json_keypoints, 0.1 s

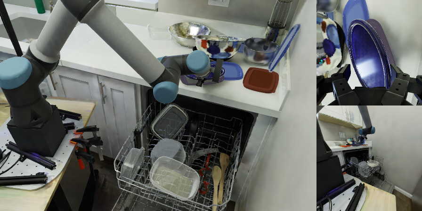R 687 293 77, 17 77 -62, -13 -61 -78, 67. Camera 583 -659 654, -8 77 -64, 99 12 1
{"arm": {"points": [666.2, 201.5, 152.0, 692.1, 319.9, 111.7, 680.9, 266.7, 43.2]}}

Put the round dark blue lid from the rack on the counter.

{"arm": {"points": [672.2, 230.9, 160.7, 695.2, 337.2, 93.0, 680.1, 267.6, 38.2]}}
